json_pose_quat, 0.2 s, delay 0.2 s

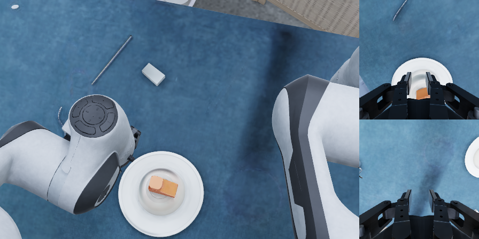R 532 -205 307, 0 0 -100, -36 93 0, 30. L 379 156 150, -1 1 -100, 95 -32 -1, 26. Camera 233 -22 1090, 28 9 -96, 30 -95 0
{"right": {"position": [0.532, -0.205, 0.307], "rotation": [0.000, 0.181, -0.984, -0.001], "gripper": 0.030}, "left": {"position": [0.379, 0.156, 0.150], "rotation": [0.004, -0.812, -0.584, 0.001], "gripper": 0.026}}

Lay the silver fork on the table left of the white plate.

{"left": {"position": [0.382, 0.191, 0.146], "rotation": [0.005, -0.863, -0.505, 0.001]}}
